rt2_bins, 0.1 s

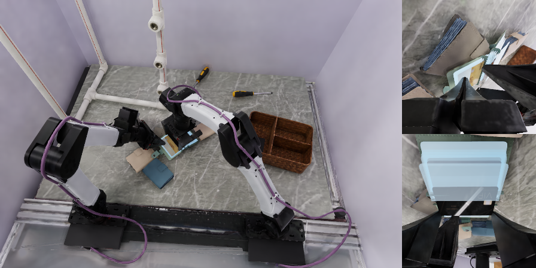R 310 78 49, 7 5 -100, -72 -69 -9, 85. L 302 132 37, 44 -51 -74, 50 -54 67, 0. Camera -180 -46 910, 52 2 -85, 7 -100 2

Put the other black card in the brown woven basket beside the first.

0 126 130 129 128 128 128 33 128 128 128 128 128 128 255
